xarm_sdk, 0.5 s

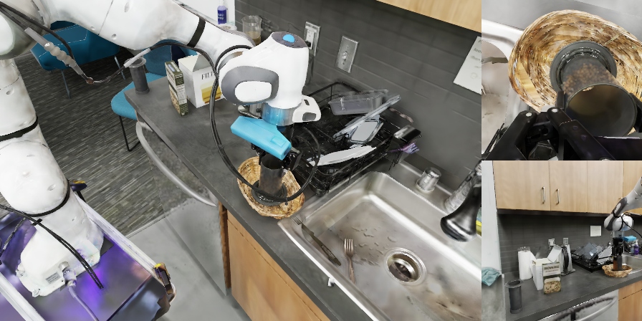R 406 -374 250, -3 2 -100, 7 100 1, 64. Camera -109 -656 851, 57 43 -70, 59 -80 0
arm.set_servo_cartesian([406.3, -373.6, 250.1, 179.2, -1.6, 175.8])
arm.set_gripper_position(617)

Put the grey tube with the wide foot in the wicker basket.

arm.set_servo_cartesian([405.9, -375.5, 234.1, 179.7, -0.2, 176.0])
arm.set_gripper_position(806)
